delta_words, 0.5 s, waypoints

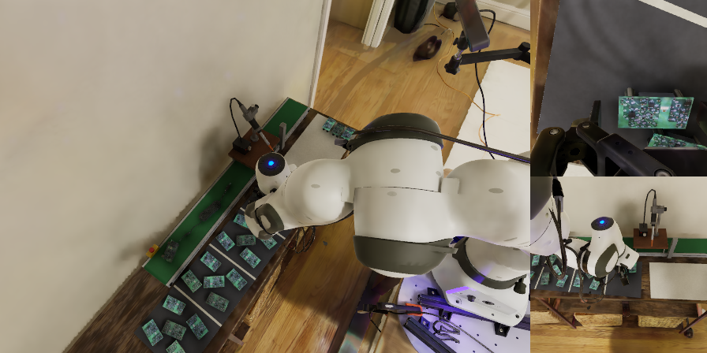R 37 972 470, 6 98 16, -95 1 30, 88. Camera 993, 0 86 51, 100 0 0

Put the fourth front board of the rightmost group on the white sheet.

R up 3 near 1 tipleft 1
